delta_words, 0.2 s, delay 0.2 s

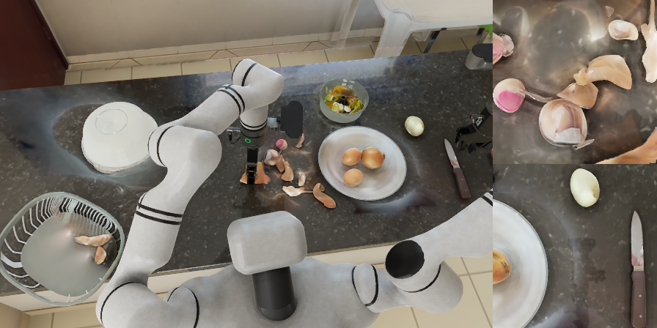R 488 720 478, 1 100 0, 100 -1 1, 20. L 15 859 500, -1 100 0, -9 0 -100, 53. Camera 883, 0 85 52, 100 0 0

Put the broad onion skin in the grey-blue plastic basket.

R right 0 open 1 L right 1 up 51 tipaway 0 close 40
